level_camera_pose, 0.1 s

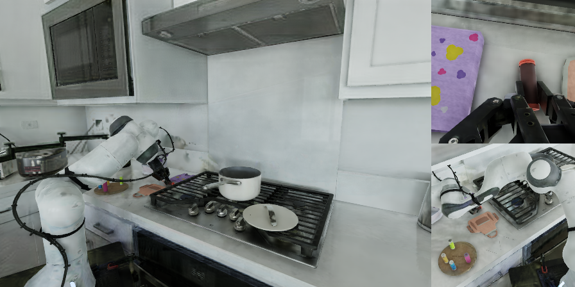R -293 447 1264, 61 74 -28, -40 0 -91, 19. Camera 465, 0 17 99, 100 1 0
R427612566561574472460500409019

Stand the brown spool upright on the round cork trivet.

R425609566560576476459504409000
